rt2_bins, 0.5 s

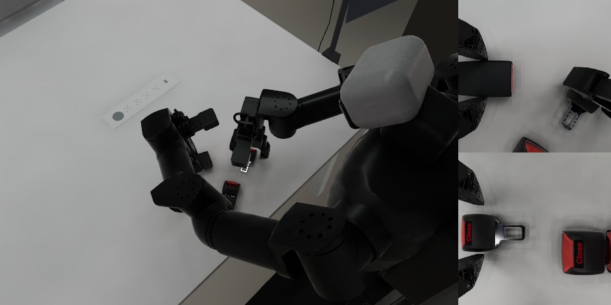R 427 -66 16, 4 -9 -100, 86 50 -1, 66. L 521 70 23, -13 -28 -95, -90 43 -1, 49. Camera -40 489 1216, 37 -37 -85, -70 -71 0

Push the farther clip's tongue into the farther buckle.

0 129 128 129 191 163 134 71 128 128 128 128 128 128 243
